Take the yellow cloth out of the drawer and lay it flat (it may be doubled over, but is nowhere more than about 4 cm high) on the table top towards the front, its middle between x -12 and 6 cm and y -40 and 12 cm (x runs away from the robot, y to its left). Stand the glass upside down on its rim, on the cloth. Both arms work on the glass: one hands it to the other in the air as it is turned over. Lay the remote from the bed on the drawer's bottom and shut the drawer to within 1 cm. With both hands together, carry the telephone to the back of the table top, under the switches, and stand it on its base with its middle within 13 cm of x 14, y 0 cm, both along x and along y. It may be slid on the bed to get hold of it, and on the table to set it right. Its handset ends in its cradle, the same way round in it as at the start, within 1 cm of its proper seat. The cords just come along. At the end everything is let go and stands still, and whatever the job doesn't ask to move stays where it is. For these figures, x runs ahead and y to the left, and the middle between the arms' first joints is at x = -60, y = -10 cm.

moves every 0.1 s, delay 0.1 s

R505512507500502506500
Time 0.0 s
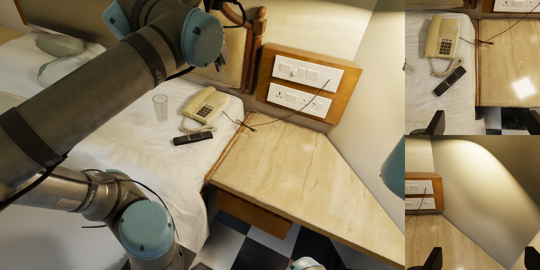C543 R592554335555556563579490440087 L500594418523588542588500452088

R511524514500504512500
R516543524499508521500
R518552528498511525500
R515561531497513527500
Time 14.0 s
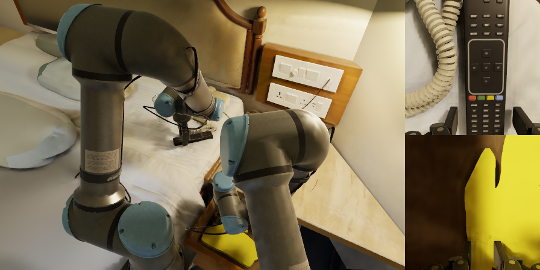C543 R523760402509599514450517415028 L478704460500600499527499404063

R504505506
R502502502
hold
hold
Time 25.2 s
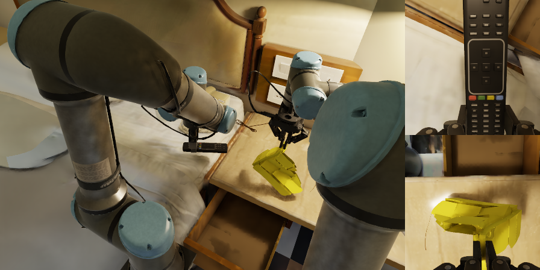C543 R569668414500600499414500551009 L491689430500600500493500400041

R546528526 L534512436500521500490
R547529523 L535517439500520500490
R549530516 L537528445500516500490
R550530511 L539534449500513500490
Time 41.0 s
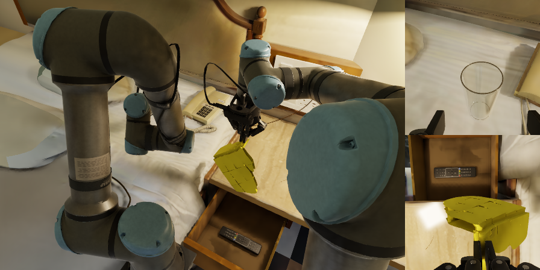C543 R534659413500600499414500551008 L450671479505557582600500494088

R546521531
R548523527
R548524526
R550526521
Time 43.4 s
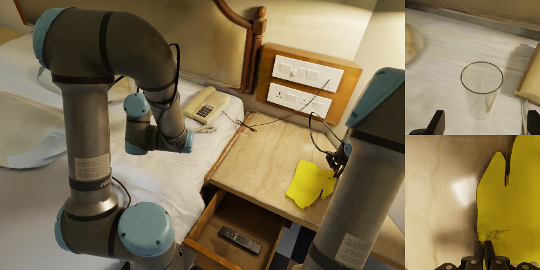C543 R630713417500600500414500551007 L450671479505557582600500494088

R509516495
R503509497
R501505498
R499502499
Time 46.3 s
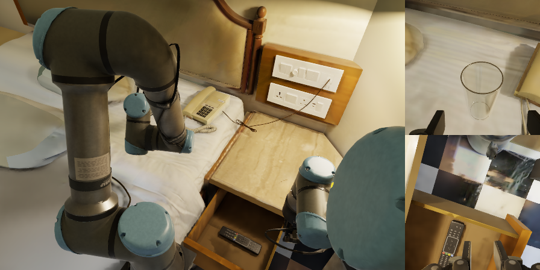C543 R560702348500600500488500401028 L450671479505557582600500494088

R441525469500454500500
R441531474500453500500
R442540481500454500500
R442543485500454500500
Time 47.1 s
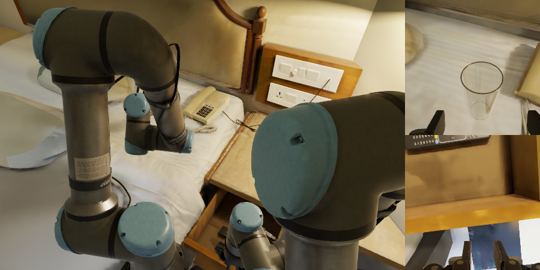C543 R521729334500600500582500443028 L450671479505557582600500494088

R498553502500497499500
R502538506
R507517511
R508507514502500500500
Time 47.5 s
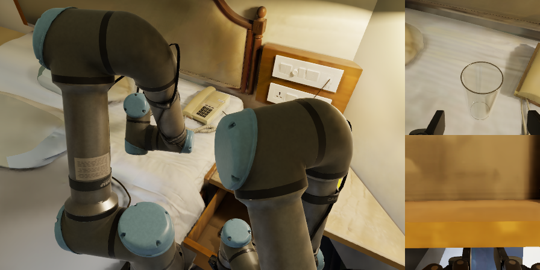C543 R519746334501600500586499450028 L450671479505557582600500494088

R512500522505500498500
R515499528507500496500
R522500539510500493500
R526500546513500493500
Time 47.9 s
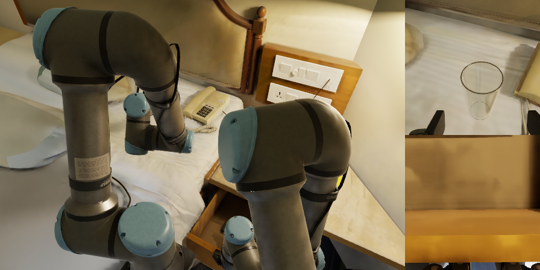C543 R524747342504600506586500450028 L450671479505557582600500494088

R530500554516500491500
R531499554516500491500
R531499554515500491500
R531499553514500492500
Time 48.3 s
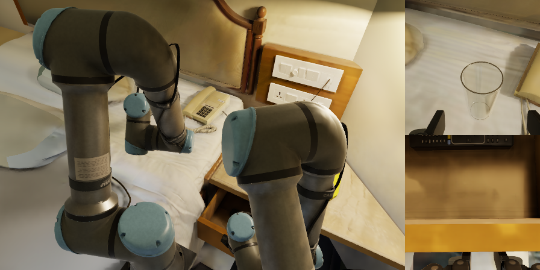C543 R534747360514596524587500450028 L450671479505557582600500494088

R530500552512501493500
R530499551511501494500
R528499548509500495500
R527499546509500495500
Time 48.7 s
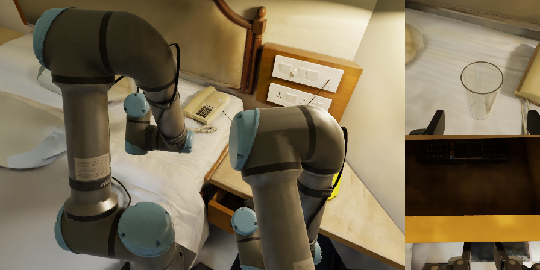C543 R545747378522590538586500449028 L450671479505557582600500494088

R520500534505500497500
R514500523503500498500
R507500513
R506498512
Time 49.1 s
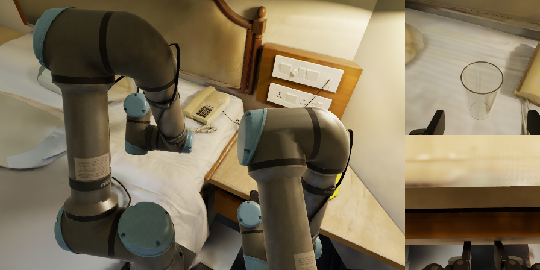C543 R552747389525587543586500450028 L450671479505557582600500494088

R506499511
R506499510
R504499508
R502499504
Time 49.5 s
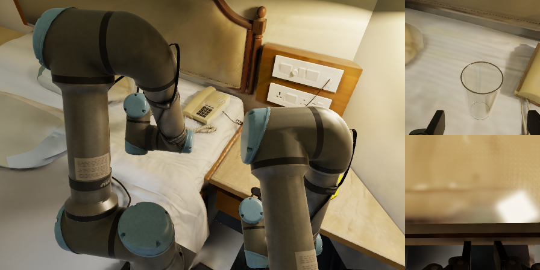C543 R554747392526587543587499450028 L450671479505557582600500494088

R500499502
R500499502
R500499502
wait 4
R494493489 L500509511
R488487478 L501516522
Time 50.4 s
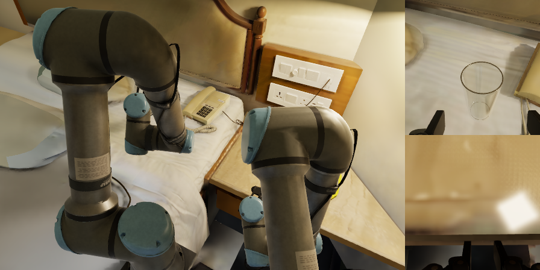C543 R554747393526586543586500450028 L450671480505557582600500494088

R488476467 L502526534
R493471465501500500500 L502528538
R510460468503500499500 L501526534
R523455473504500498500 L501520527
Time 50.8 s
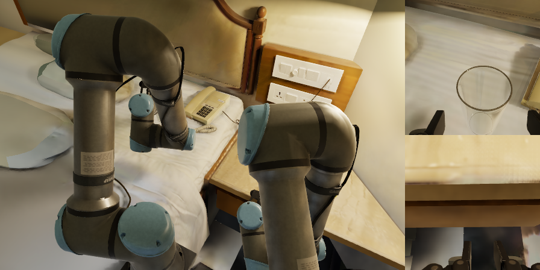C543 R551738383526586544586500450028 L451679491505557582600500494088

R535449477505500497500 L501514517
R536447477505500497500 L501512514
R537446476506500496500 L500507507
R538446477506500496500 L500504504
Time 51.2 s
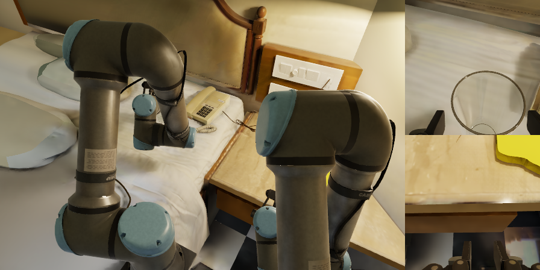C543 R562720374529582549586500449028 L451684498505557582600500494088

R535450478505500497500
R533452479504500498500
R523465485503500498500
R516476490
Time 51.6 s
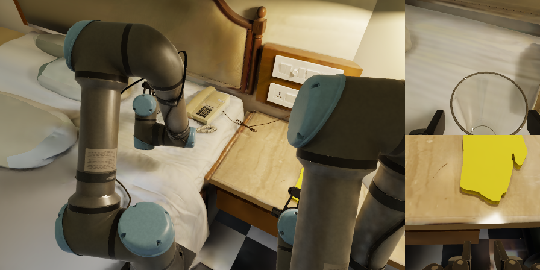C543 R575702366532578554586500449028 L451684498505557582600500494088

R506491496
R503497497
R499502498
R499502498
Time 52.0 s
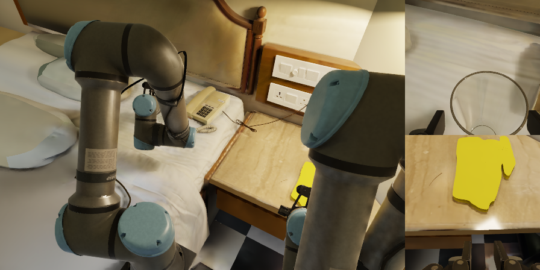C543 R578697365533576555586500449028 L451685498505557582600500494088

R499501499
hold
hold
hold
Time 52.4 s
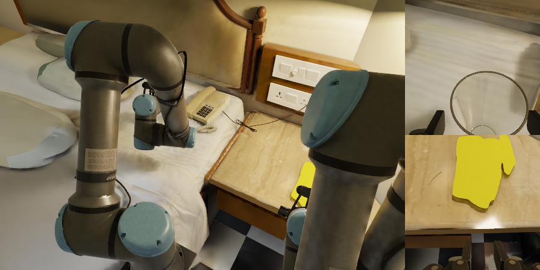C543 R577698365533577555586500449028 L451685498505557582600500494088

hold
L500500500500500500460
L500500500500500500460
L500500500500500500460
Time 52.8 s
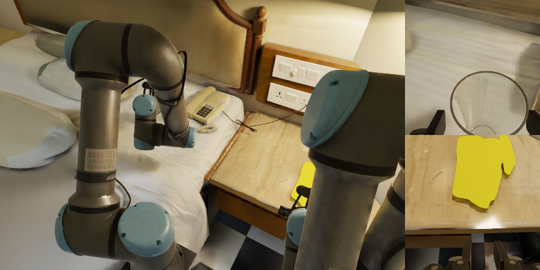C543 R577698365533577555586500449028 L451685498505557582600500494071

L500500500500500500460
L500500500500500500460
L500500500500500500460
L500499500500500500460
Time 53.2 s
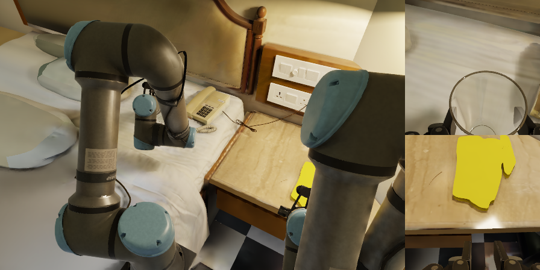C543 R577698365533577555586500449028 L451685498505557582600500494065

hold
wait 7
R500500500501500500540 L500484500
R500500500501500500540 L501469499
R500501499500500500540 L509454494499500497490
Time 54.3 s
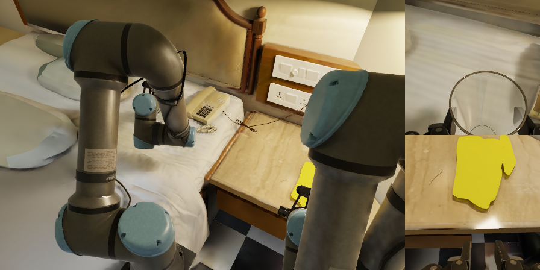C543 R577698365533576556586500449036 L451682498505558582600500494065

R501500500500500500540 L517452489497500494490
R501500500500500500533 L536460478494501487490
R501499501501500500521 L548471471492501482490
R500501499500500500509 L559483463490501478490
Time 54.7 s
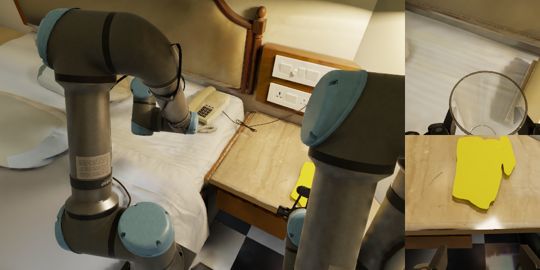C543 R578698365533576556586500449083 L459666493511561579599490494065

R500500499 L561485462489501478490
R500494505502502506500 L563488460489502478490
R500488511505504511500 L564489461489502477490
R500478520511507521500 L564492461489501477490
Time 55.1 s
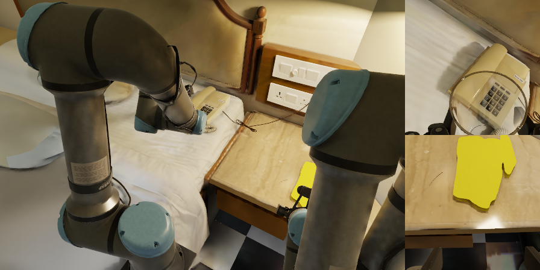C543 R578696366529577557585506448087 L483661477532565569591459496065

R499474525514509526500 L565494462489501477490
R500468529516510530500 L566497463490501478490
R500468529515510530500 L566499464490501478490
R502468530515510531500 L566502464490501479490
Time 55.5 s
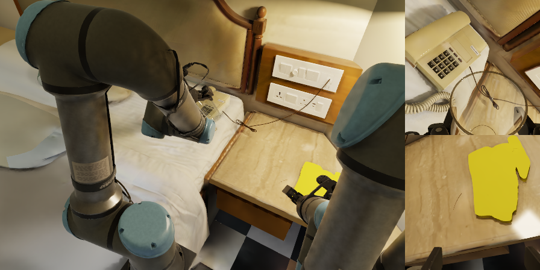C543 R577688374513574567573539443087 L504659466549562561578438502065

R503468530515510531500 L566505464489501479490
R505469531516510531500 L567508465490501479490
R506469531516510530500 L567510466490501479490
R509471532515511531500 L567512466490502480490
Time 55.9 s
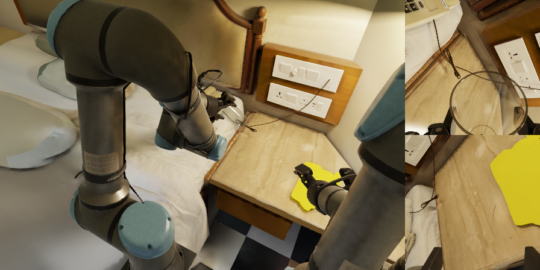C543 R578676385496561579544572447087 L527660453565554553559420510065

R512471532515511531500 L566512466489502480490
R515473532515510530500 L566511466489502480490
R517474532515510530500 L566511466490501479490
R513482535512508524500 L564511469491501481490
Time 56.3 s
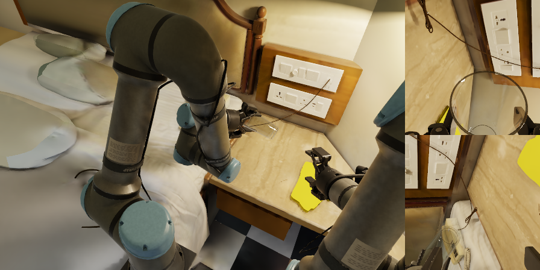C543 R582666396487541590506591460087 L551663441578542545537409520065

R508490537509506519500 L560511470491501482490
R499503542505503509500 L544508478493501487490
R496509546502501504500 L530506484495500491490
R493512543 L512503494498500496490
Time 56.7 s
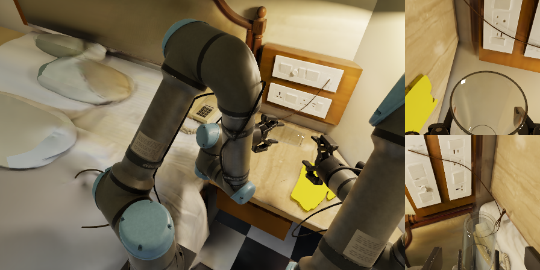C543 R585663410486528595484594470087 L570666431586529541518406529065

R494511537 L506502497
R495509525
R497507519
R499504509
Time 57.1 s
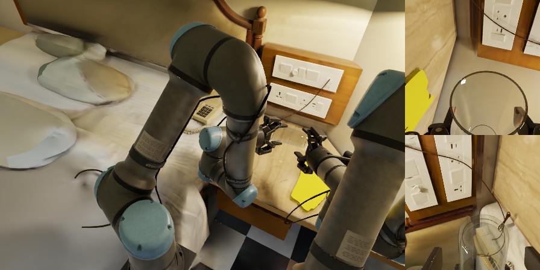C543 R583667423486528595484594470087 L572667430587528541516406530065

R500502504
hold
hold
hold
R500500500500500500460
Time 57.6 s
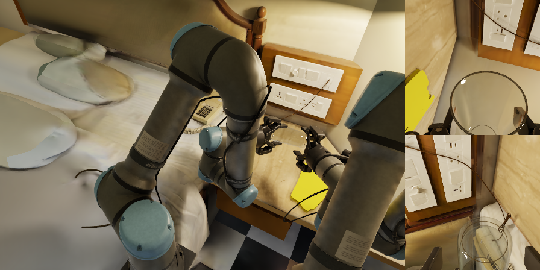C543 R583667424486528595484594470087 L572667430587528541516406530065

R500500500500500500460
R500500500500500500460
R500500500500500500460
R500500500500500500460
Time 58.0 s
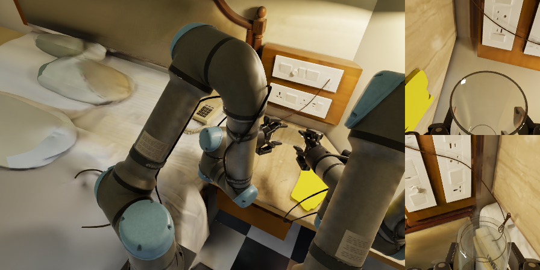C543 R583667424486528595484594470055 L572667430587528541516406530065

R500500500500500500460
R500500500500500500460
hold
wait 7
L495499498500500500524
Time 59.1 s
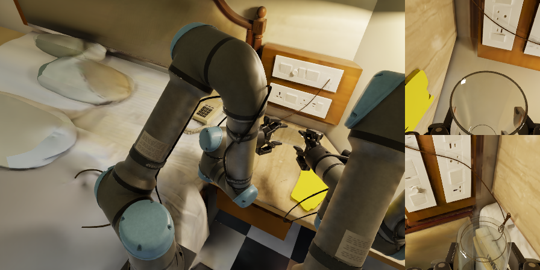C543 R583667424486528595484594470055 L572667430587528541516406530065

L491497495500500500524
L474492489500500501524
L461486485501500501517
R512501495499500497490 L451483494505505506505
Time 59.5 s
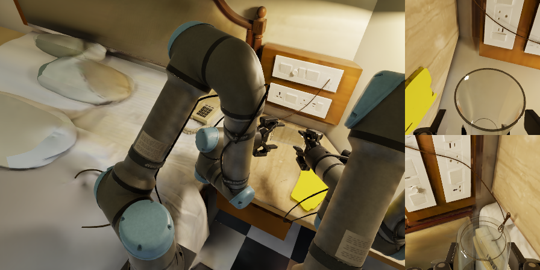C543 R583667424486528595484594469055 L567666427587529540517406530086

R523502491499499494490 L452484506509510510500
R528506493496495483490 L455485526514516517500
R524510500494492474490 L458487535517519520500
R521513506492490466490 L461487543519521522500
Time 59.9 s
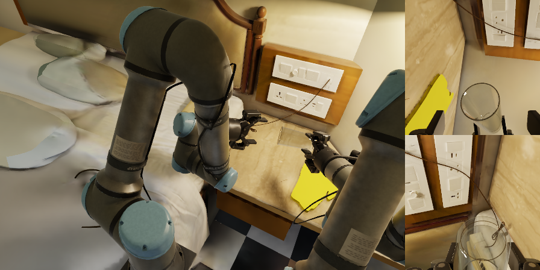C543 R590669422487533593497594466055 L551662430587538532534408516088

R521514507492491464490 L461488543519522523500
R521514508492491463490 L462488543519522523500
R519513507492490463490 L461488543519522523500
R520514507492490464490 L461489543519521523500
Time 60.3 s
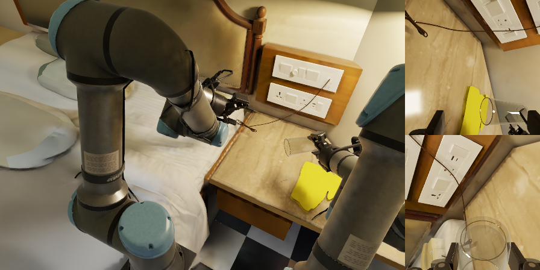C543 R599675425496548587546578459055 L535658447579559517561424479088

R520513507492490464490 L460489544519521523500
R521514508491491464490 L460489544519522523500
R520513508491490464490 L460490545519522523500
R520513508491490464490 L461492545519523522500
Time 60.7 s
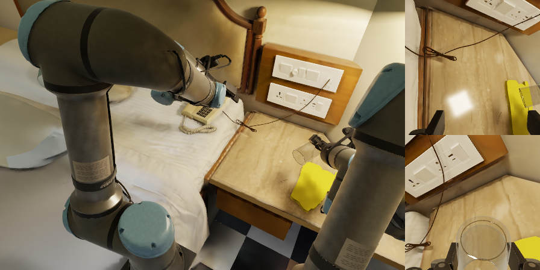C543 R605679427508556582577549459055 L523655461566574513569448450088

R520514507492490464490 L461495547519523522500
R517521506493492469490 L461502549517526520500
R514526505494493474490 L462506550517527518500
R507531503496496486490 L464514552515530515500
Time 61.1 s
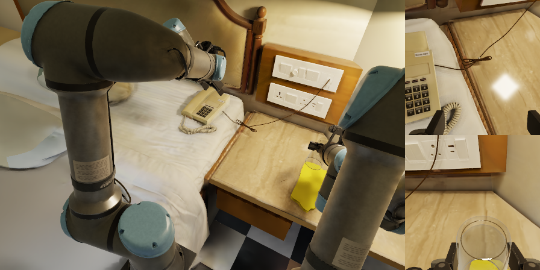C543 R613686430524557578594506467055 L508654480547587514555484418088

R503530502498498494490 L465519553513531513500
R500524500 L468527554510534510500
R499517500 L470532554508535507500
R500508500 L473539553506536505500
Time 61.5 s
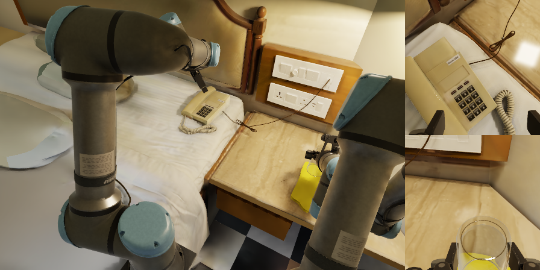C543 R614695430526557578595500468055 L497663499540591509517502402088

R500504500 L475542553504535504500
L476544552503536503500
L476544552502536503500
L477541549502534503500
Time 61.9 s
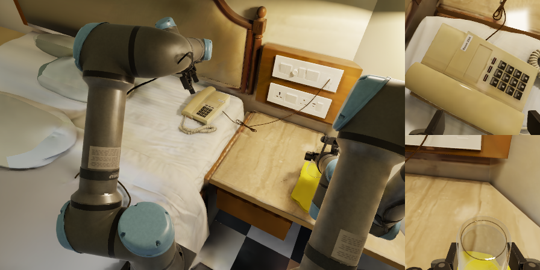C543 R614696430526557578595500468055 L490676515538592497478506403088

L478539546502531503500
L483528533502522502500
L487520522501515501500
L493508508500506501500
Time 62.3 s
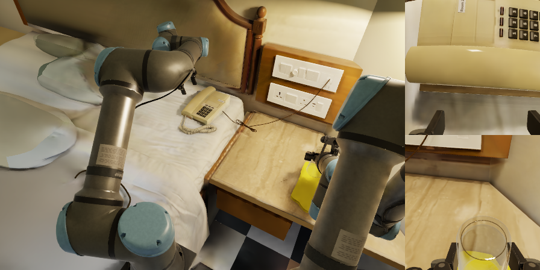C543 R614696430526557578595500468055 L484689531532594486444507417088

L496504505
L498501500
hold
hold
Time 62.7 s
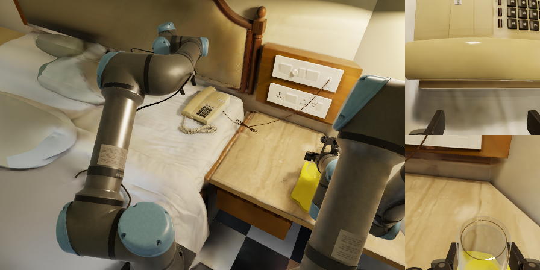C543 R614696430526557578595500468055 L483690532531594485442506419088

L498499501
L498499501
hold
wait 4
R500499500500500500532
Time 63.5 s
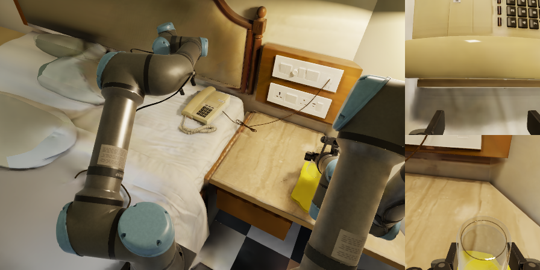C543 R614696430526557578595500468055 L483690532531594485442506419088

R499499500500500500532
R497495494500500500532
R496490488500500500524
R491478473500500500512
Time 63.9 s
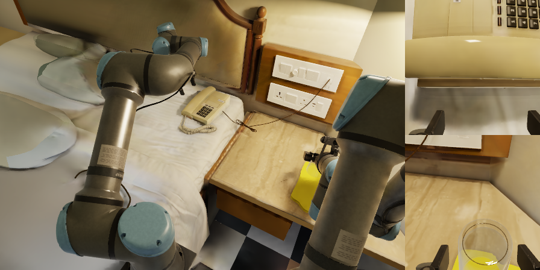C543 R613695429526558578595500468081 L483690532531594485442506419088

R487469463
R477463466498500503500
R471462477497500506500
R459461495493500511500
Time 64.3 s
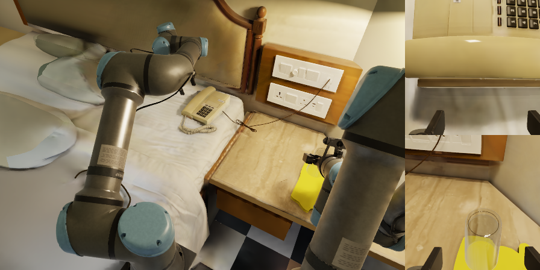C543 R607685418525559577595502468087 L483690532531594485442506419088

R452459505491500514500
R446457515489500516500
R445457516489500516500
R443463521489500516500
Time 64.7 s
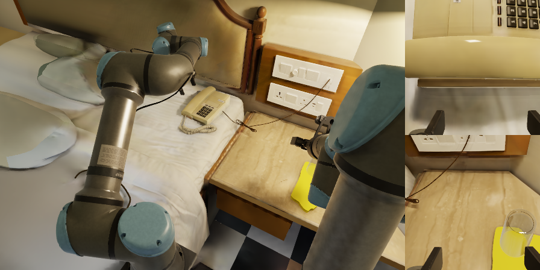C543 R588669420511573568593516467087 L483690532531594485442506419088

R442467525490500516500
R443479535490500516500
R444487540491500515500
R448501547492500513500
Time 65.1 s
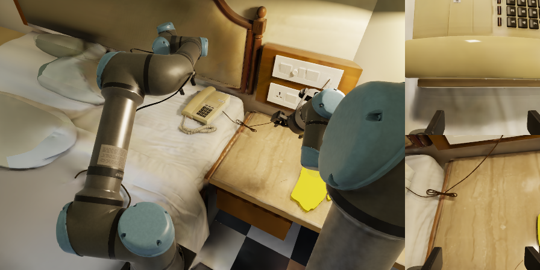C543 R570661430498581559589528465087 L483690532531594485442506419088

R452509549492500511500
R455515552493499510500
R456517553493499510500
R456519552494500510500
